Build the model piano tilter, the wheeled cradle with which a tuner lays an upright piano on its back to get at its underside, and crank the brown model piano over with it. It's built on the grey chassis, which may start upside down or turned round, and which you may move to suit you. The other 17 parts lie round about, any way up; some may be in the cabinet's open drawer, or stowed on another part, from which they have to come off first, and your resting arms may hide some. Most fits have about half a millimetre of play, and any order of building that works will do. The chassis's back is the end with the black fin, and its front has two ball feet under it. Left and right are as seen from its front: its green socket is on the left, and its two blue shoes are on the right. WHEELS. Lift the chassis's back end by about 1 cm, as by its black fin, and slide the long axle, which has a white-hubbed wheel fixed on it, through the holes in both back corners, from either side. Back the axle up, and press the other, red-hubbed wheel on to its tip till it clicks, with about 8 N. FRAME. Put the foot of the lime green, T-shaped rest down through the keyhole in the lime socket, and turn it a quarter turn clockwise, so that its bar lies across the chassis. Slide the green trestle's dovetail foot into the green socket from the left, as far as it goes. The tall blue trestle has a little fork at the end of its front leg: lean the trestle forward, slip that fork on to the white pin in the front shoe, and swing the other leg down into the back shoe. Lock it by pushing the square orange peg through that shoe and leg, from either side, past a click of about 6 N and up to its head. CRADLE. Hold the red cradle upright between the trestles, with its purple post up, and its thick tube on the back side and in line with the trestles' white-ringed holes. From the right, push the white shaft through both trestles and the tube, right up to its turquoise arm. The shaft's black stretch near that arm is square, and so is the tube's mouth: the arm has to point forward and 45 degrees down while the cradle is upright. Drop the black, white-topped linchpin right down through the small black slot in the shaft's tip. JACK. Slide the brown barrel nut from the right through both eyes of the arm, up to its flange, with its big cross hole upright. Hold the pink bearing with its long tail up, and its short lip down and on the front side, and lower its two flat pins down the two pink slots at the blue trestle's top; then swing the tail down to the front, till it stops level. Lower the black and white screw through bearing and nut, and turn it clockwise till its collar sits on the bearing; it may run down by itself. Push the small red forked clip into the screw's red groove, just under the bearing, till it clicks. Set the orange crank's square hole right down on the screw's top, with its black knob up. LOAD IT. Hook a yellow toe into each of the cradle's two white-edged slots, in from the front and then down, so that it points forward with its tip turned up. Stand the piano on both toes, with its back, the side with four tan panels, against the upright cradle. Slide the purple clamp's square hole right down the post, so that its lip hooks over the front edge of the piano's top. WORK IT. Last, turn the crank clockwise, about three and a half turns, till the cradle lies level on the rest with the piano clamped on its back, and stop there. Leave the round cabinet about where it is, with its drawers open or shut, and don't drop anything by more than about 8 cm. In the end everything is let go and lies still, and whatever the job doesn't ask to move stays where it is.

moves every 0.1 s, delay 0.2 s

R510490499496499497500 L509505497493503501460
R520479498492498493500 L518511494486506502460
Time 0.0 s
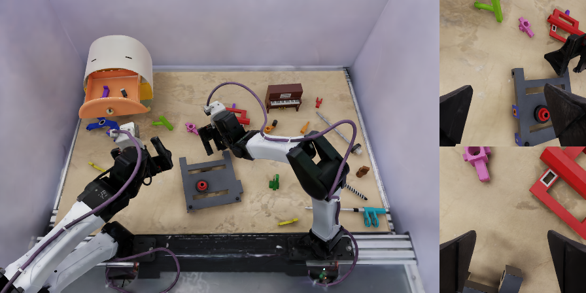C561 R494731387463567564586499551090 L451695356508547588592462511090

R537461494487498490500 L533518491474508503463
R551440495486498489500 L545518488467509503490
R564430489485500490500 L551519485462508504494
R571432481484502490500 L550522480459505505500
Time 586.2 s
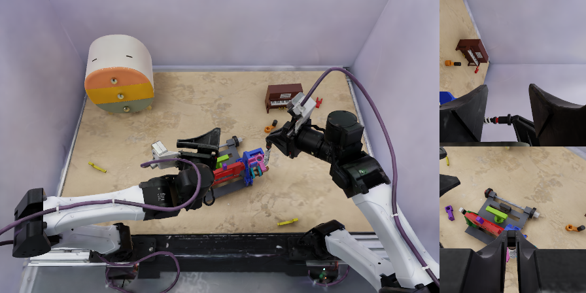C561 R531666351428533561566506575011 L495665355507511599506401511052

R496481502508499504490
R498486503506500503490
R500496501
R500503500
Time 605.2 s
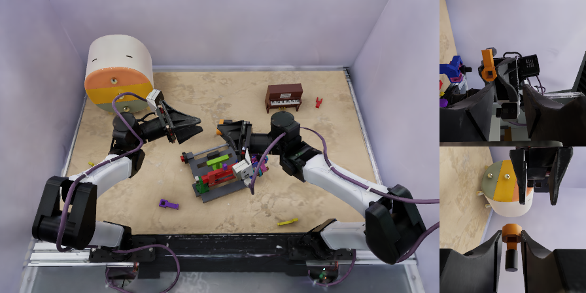C561 R498680363403517517484402507022 L487670368591491541488401503036

R494480494506497506490
R495484495505498505490
R495485496504498504490 L500502501
R496488496503499504490 L500503501
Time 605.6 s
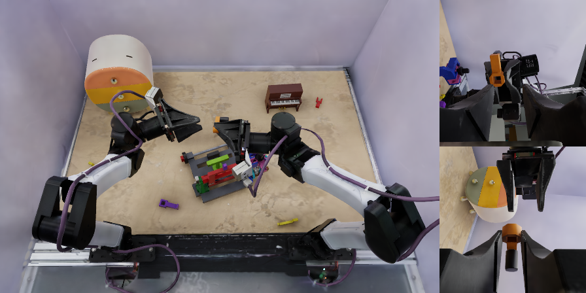C561 R496675363402511514489401500022 L486668368591488540488401499036

R497491497502499502490 L500502501
R498494499 L500502500
R500497500 L500502500
R500498501
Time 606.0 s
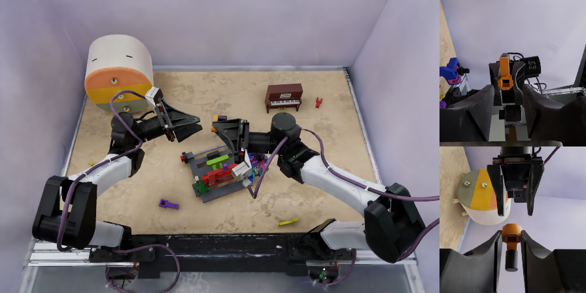C561 R495673362401507512492400496022 L486668368591488540488401499036

R500498501
R500498501
R500498501
R500498501
R500498501
R500498501
R500498500
R500498501
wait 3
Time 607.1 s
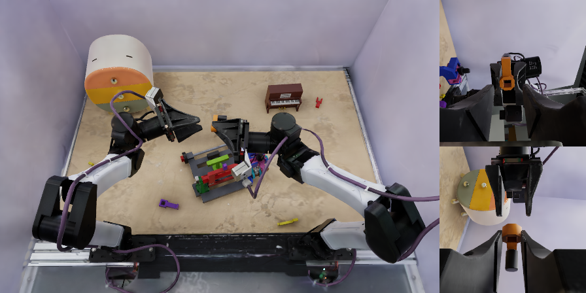C561 R495672362401507513493400496022 L486668368591489540488401499036

L505500501499500500500
L511500503498499500500
L517499506
L521498509
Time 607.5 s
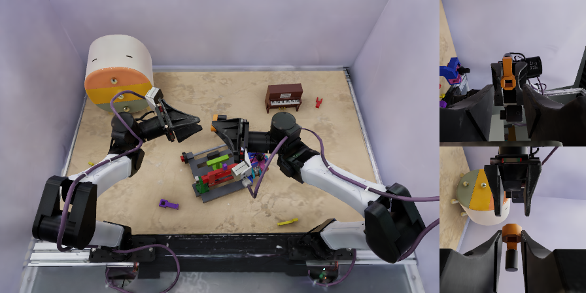C561 R495672362401507513492400497022 L486668368591489541488401500036

L521495511
L518493512502497500500
L515493511503497500500
L513493509503497500500
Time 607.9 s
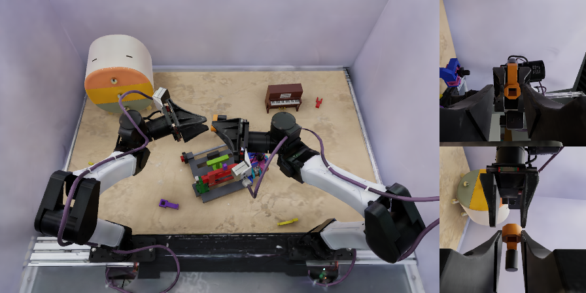C561 R495672362401507512492400497022 L491670369591491540488401504036

L513493508503498500500
L510494506503498500500
L510493506503498500500
L510493506503498500500
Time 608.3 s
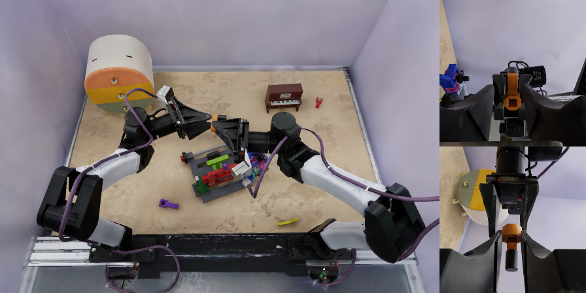C561 R495672362401507512492400497022 L494669371591491541489401504036

L510493506503499500500
L508493504503499499500
L506494503503499499500
L505494502503499499500
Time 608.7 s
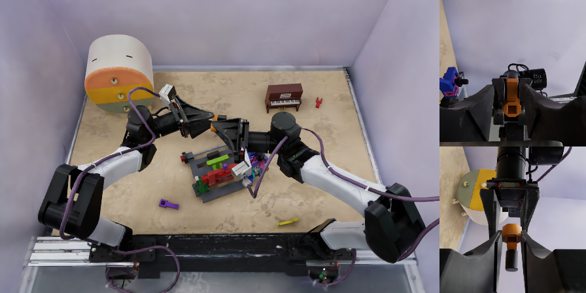C561 R495672362401507512492400497022 L496669372590492542489401504036

L505493501504499499500
L505493501504499499500
L504493501504499499500
L502493501504499499500
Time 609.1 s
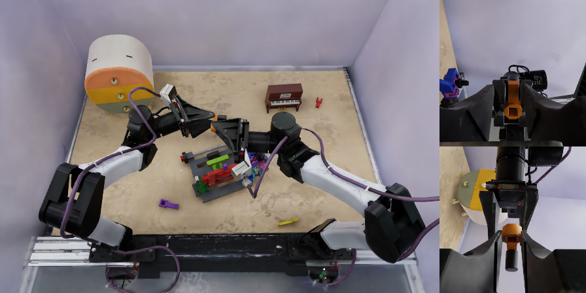C561 R495672362401507512492400497022 L497669373590492542489401505036

L501494501503499500500
L500496501
L500498500
hold
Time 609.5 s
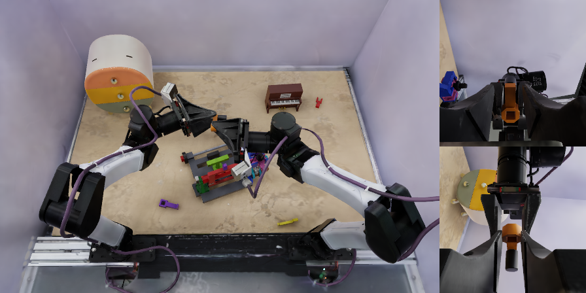C561 R495672362401507512492400497022 L497668373590490543488401502036

hold
L500500499500501500463
L500501499499501500463
L500501499499501500477
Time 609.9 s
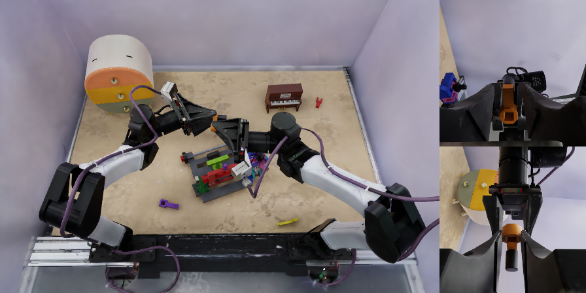C561 R495672362401507512492400497022 L498668373590490543488401501030

L500501499499501500488
L500500499500501500488
L500500499499501500488
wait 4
R500500500500500500514
R500500500500500500514
R500501500500500500513
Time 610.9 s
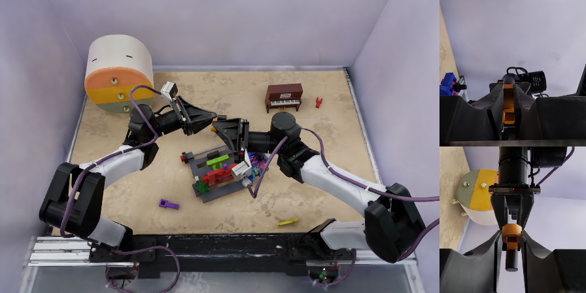C561 R495672362401507512492400497022 L498668373590490543488401501012

hold
R500500500
hold
R509500500
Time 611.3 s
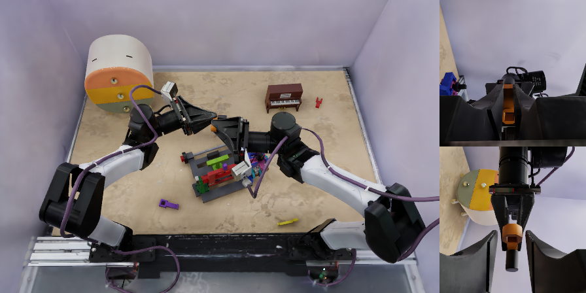C561 R495672362401507512492400497035 L498668373590490543488401501012

R518500500
R528499499
R536500496
R532504493
R526507491498498498500
R514511492497497498500
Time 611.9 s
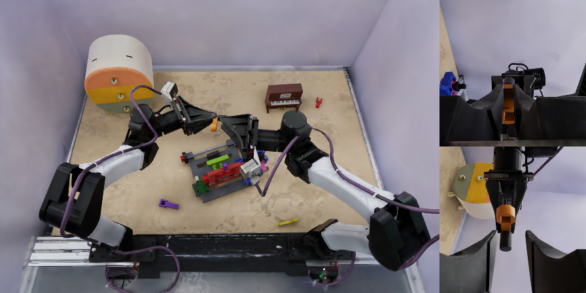C561 R502669363401505515494400495035 L498668373590490543488401502012

R508513493496498497500
R504513495497498498500
R503513497497499498500
R503511497498499498500
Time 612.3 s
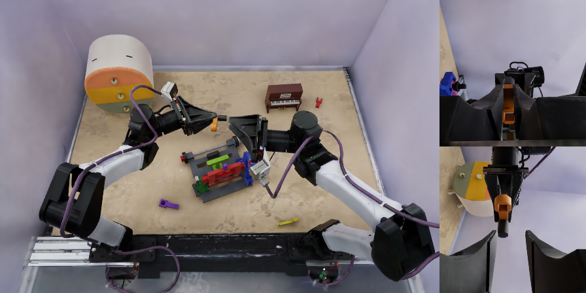C561 R506668361401505514494400495035 L498668373590490543488401502012

R504510498
R503508498
R503505499
R501502499
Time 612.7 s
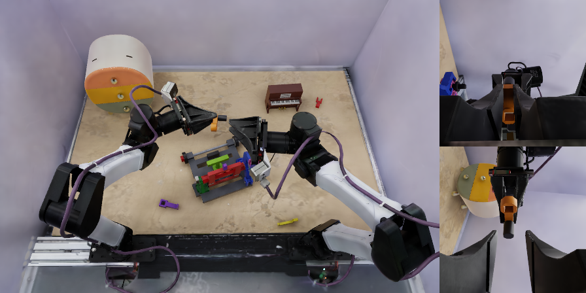C561 R506670361401506513493400496035 L498668373590490543488401502012

hold
hold
hold
R499497499492502501500 L500499499501501500490
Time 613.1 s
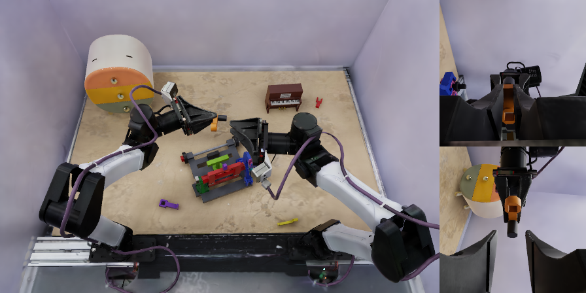C561 R507671360401507513492400497035 L498668373590490543488401502012

R498495498484505502500 L500499499502502499490
R498491498471509504500
R497487499460513506500
R495485500453515509500
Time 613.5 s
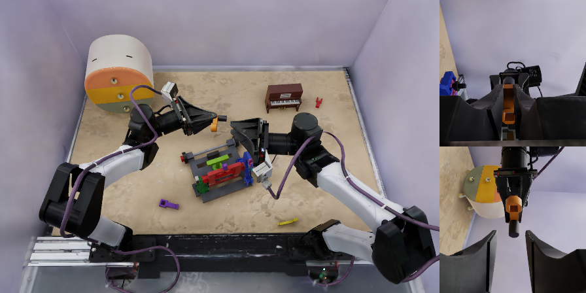C561 R507671360401508514493400504035 L498668373590490542488401502012

R496482502450517510500 L501498500
R497484503448518512512 L500498500
R498486503448519514512
R498487502448520516509
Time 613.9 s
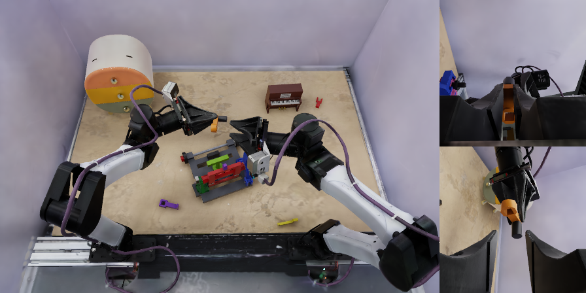C561 R506669357403509521501409542037 L498668373591490541488401501012

R498487501448520518500
R498486501450521520500
R497484501451521522500
R497485501452521525500
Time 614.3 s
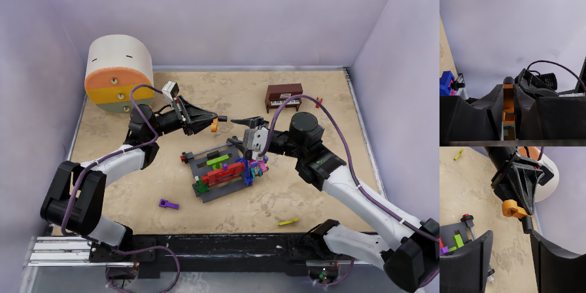C561 R505668354406512532519440578047 L498667373591488540487401500012

R497483501454521527500
R498483501455521529500
R498483501457521531500
R497485501458521533500
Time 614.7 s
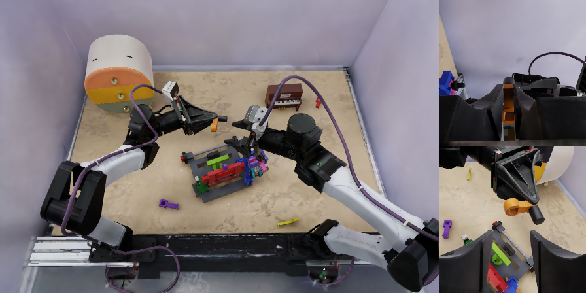C561 R504667352412514545544490589047 L498667373591488540487401500012

R497489501459521534500
R496493501460520536500
R497494502461520538500
R497492502463519540500
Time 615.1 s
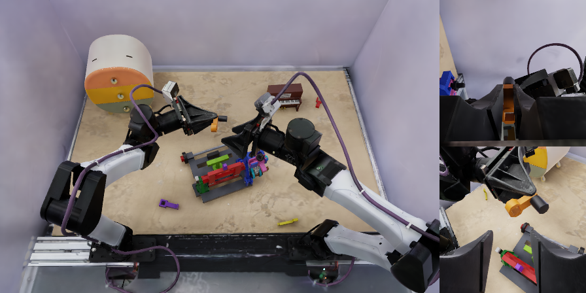C561 R502666351418513556557537574047 L498667373591488540487401500012

R497490502464519542500
R497488502466518544500
R497488503467518546500
R498487503471517544500
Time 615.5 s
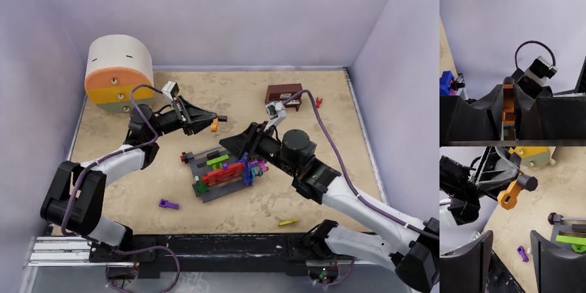C561 R502668350424513564552572546047 L498667373591488540487401500012

R499485504474515542500
R500482505481513536500
R501481505485511531500
R500481504492508523500
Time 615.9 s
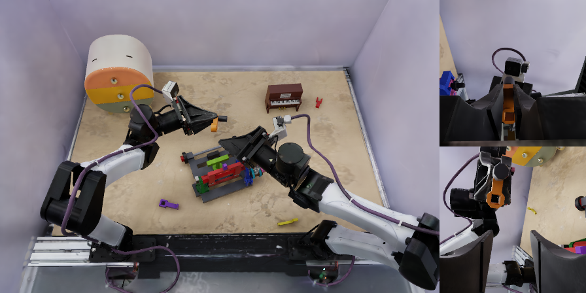C561 R501670351430511571529595513047 L498667373591488540487401500013

R500483504496506516500
R500484503499504511500
R499486503501503508500
R498488502501502506500
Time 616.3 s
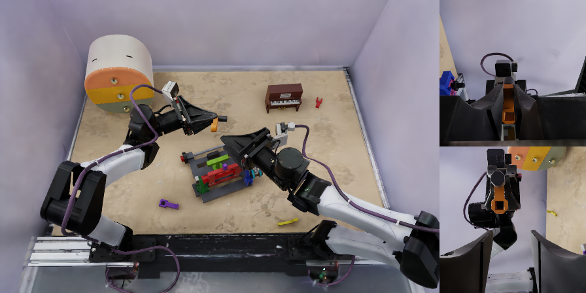C561 R502668352434507575513599502047 L498667373591488540487401500013

R498489502502502505500
R498491502502502504500
R498494501501501502500
R499497501
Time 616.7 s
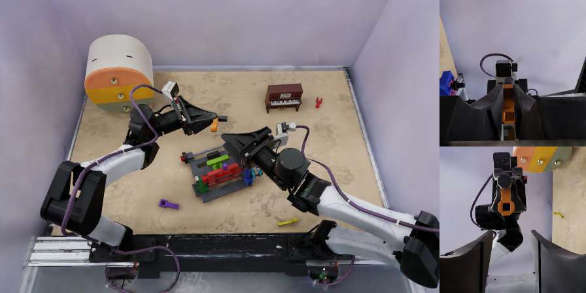C561 R502666352435504576508600502047 L498667373591489540487401500013

hold
hold
hold
R496499502501503501500
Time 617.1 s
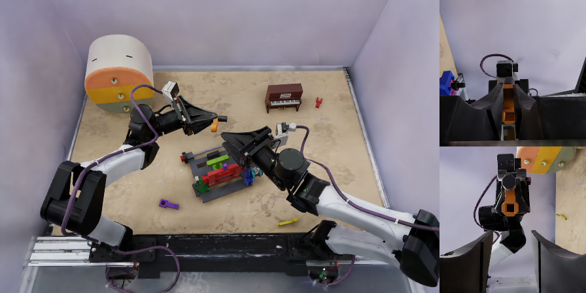C561 R502665352435503576507600502047 L498667373591489540487401500013

R492499504501505501500
R487499508501510502500
R485496512502513504500
R488490517502512505500
R494485520503509505500
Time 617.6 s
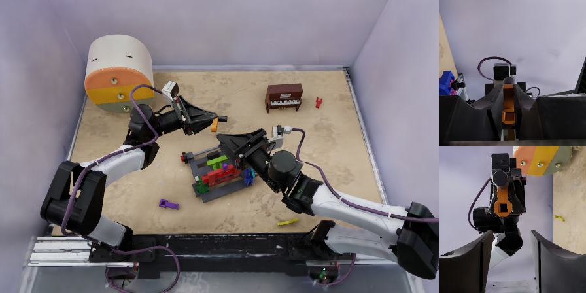C561 R497669353439505579509600501047 L498667373591489540487401500013

R499482520503507505500
R501483514503504504500
R500487513502503503500
R500491513501502502500
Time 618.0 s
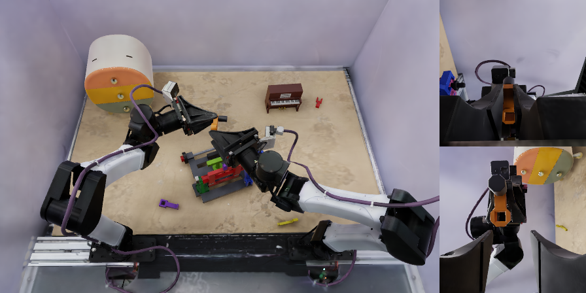C561 R494668356443502582507600502047 L498667373591489540487401500013

R499492514
R499493513
R498493511
R497493510
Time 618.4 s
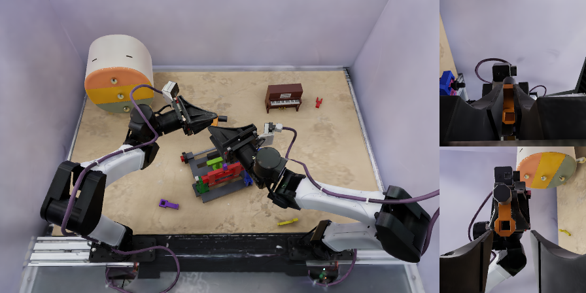C561 R493667359445502584506600502047 L498667373591489540487401500013

R498492508
R499492506
R500492504
R500492503
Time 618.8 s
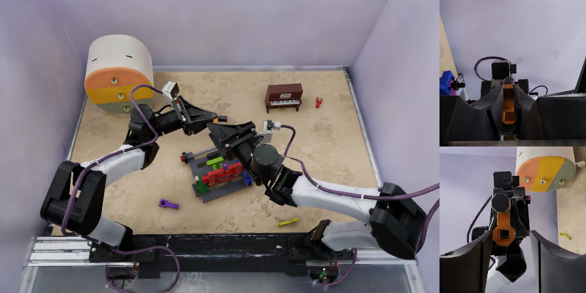C561 R493667361446502584506600502047 L498667373591489540487401500013

R500493503
R500493503
R500494503
R500496501
hold
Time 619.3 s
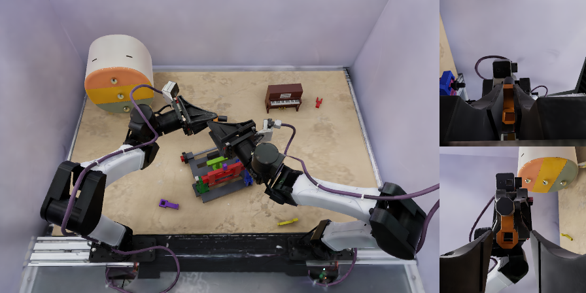C561 R493665362446501584505600502047 L498667373591489540487401500013

hold
R500501500500500500460
R500501500500500500460
R500501500500501500465
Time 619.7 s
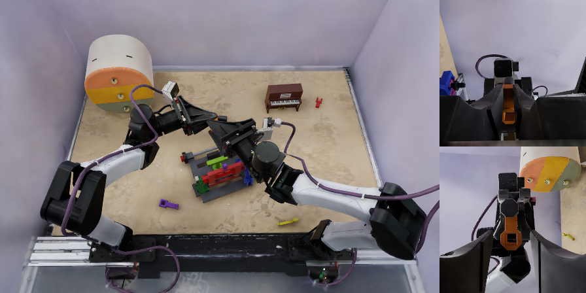C561 R493665362445500584504600503042 L498667373591489540487401500013

R501500500500501500478
R501500500500501500478
R500500500500500500478
hold
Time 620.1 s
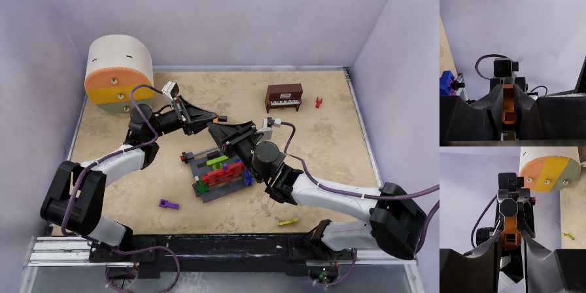C561 R493665362445500584505600503023 L498667373591489540487401501013

hold
hold
hold
L500500500500500500514
L500500500500500500514
L500500500500500500513
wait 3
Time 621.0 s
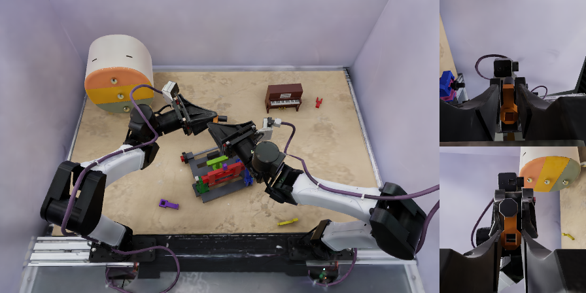C561 R493665362445500584505600503023 L498667373591489540487401501025

L492501497
L484502494
L475504490
L470504483
L474499479
L480495479502503499500
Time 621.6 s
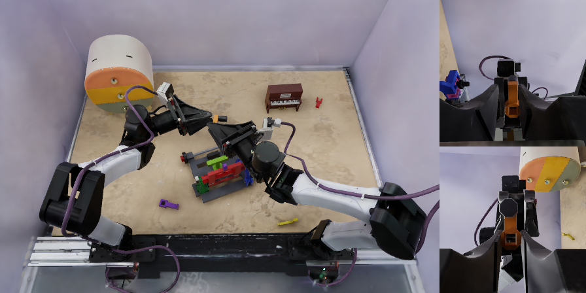C561 R493665362445500584504600503023 L493669374590490542488401502025

L489494483502503499500
L495496487501503499500
L499498490
L500499492
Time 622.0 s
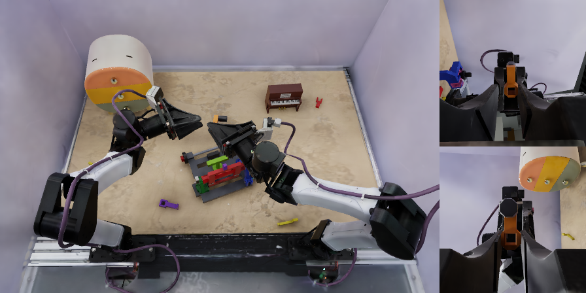C561 R493665362445500584504600503023 L487669370590490542488401501025

L499499493
L499499493
L499499494
L500497496
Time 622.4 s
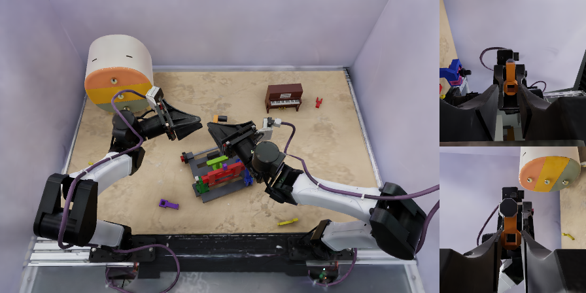C561 R493665362445500584504600503023 L487669369591490541488401502025

L500497498
hold
hold
hold
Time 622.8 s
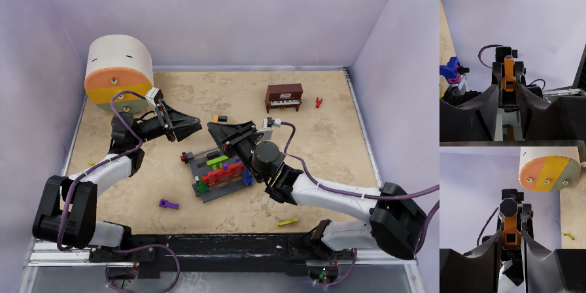C561 R493665362445500584504600503023 L486668368591489540487401501025

hold
R504501499502499492490
R508501498504498485490
R516501496507496473490
R523499494510493463490
R527499492512490457490
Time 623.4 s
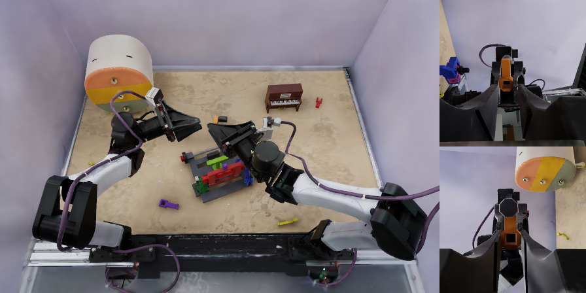C561 R493666362445503583511599503023 L486668368591489540487401501025

R527506490512488452490
R526518488510485448490
R526526487509483446490
R529529486509480446490
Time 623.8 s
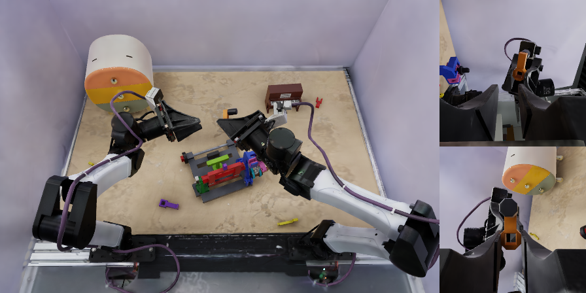C561 R500661361442510581540590517023 L486668368591489540487401501025

R531528484509478448490
R533529482509475450490
R534529481509473452490
R536533480509470454490
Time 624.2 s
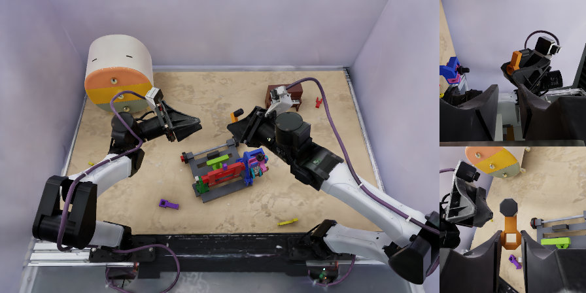C561 R507666360440531574572562533023 L486668368591489540487401501025

R537537480509468455490
R537541480508465458490
R537543480508463461490
R528542483506469470490
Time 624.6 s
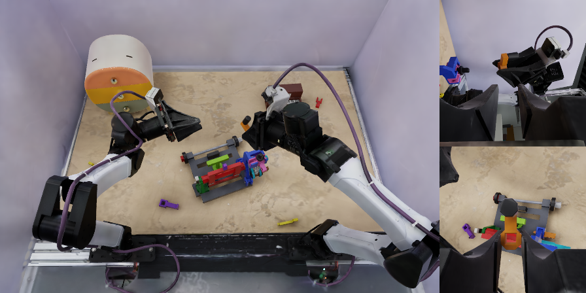C561 R517674356440549563579526555023 L486668368591489540487401501025

R519540485504475479490
R509535487501482487490
R505533488499489492490
R504522491499493495490
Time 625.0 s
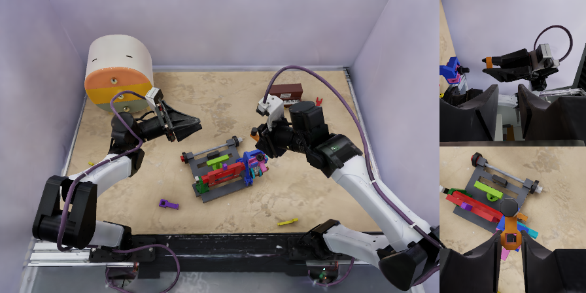C561 R526684354440561552567502574023 L486668368591489540487401501025

R502514493499495497490
R501507495500496499490
R501506495
R501506495
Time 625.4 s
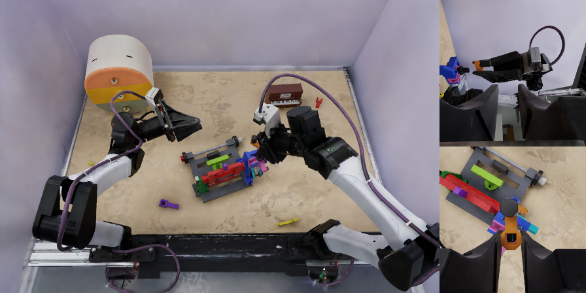C561 R527689352441565548563499578023 L486668368591489540487401501025

R501506495
R502505495
R501502497
R501500498
